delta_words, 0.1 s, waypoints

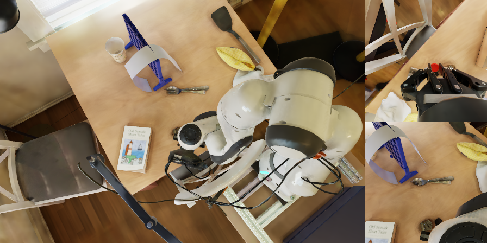R 22 1190 189, 0 100 9, -97 -2 26, 31. Camera 1236, -1 97 23, 100 1 0

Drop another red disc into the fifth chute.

R up 80 away 40 tipnear 8 cw 3 tipleft 6 close 31
